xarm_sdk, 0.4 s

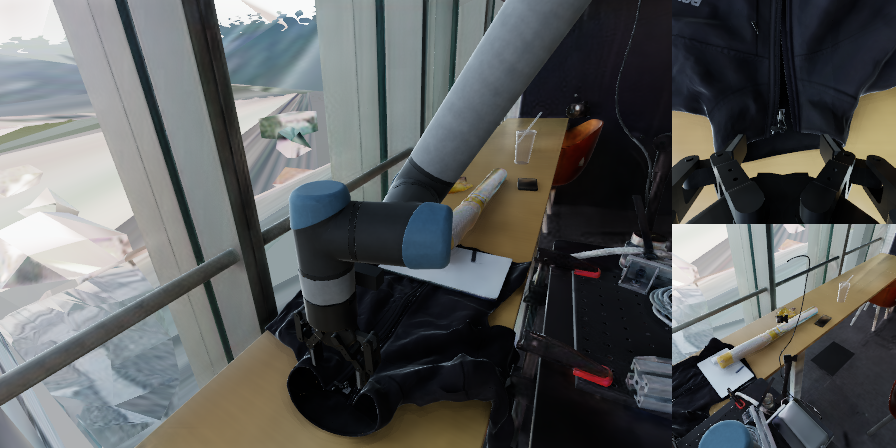R 511 291 83, 0 -1 -100, -100 -2 0, 76. Camera 265 581 510, 56 -72 -42, -81 -58 -9
arm.set_servo_cartesian([510.6, 290.5, 82.8, 179.8, -0.3, -89.0])
arm.set_gripper_position(762)

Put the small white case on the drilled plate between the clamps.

arm.set_servo_cartesian([511.0, 291.1, 89.7, 180.1, -0.2, -89.0])
arm.set_gripper_position(759)
